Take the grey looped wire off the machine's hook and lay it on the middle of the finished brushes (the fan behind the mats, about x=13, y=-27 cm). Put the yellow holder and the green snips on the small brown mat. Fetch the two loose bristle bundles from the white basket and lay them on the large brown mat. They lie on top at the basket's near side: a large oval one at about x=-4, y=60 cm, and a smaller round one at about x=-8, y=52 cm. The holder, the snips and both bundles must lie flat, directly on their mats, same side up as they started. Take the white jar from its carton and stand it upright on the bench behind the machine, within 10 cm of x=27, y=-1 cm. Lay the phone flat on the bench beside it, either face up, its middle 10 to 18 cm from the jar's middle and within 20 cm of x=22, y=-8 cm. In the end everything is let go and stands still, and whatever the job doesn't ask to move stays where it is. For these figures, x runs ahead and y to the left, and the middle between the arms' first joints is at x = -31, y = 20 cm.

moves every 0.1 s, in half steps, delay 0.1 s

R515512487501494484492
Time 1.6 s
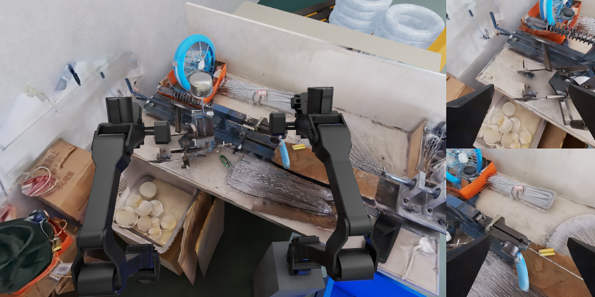C556 R561654383500564577600499502083 L445661374497568573600499505086

R532522475501486466492
R549534462500480448485
R556538454499476438485
R560544451497476436485
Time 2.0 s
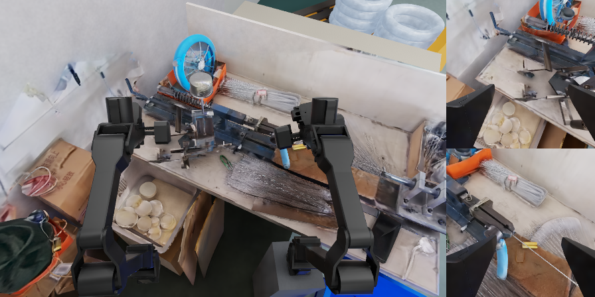C556 R568660377510563577594469513054 L445661374497568573600499505086

R560542451495476435485
R560542451495478433485
R560540451497478434485
R560542457497478434500
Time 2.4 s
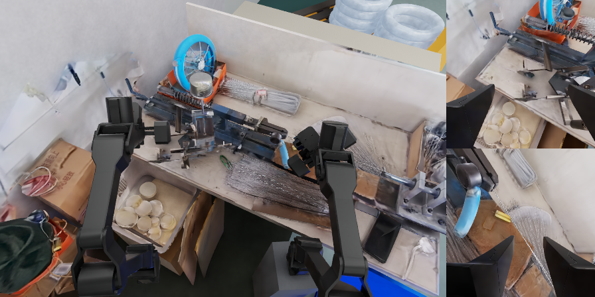C556 R580668366525558578568432528039 L445661374497568573600499505086

R557542461498478432492
R550538472497482436500
R546534480497484444500
R534526501497492466500
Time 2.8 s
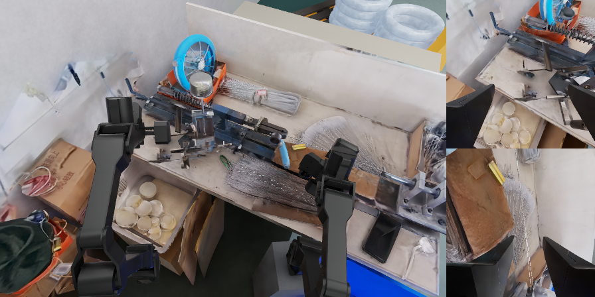C556 R591677360538546581526411538031 L445661374497568573600499505086

R525522518499496484500
R511512517500498494500
R505506506
hold
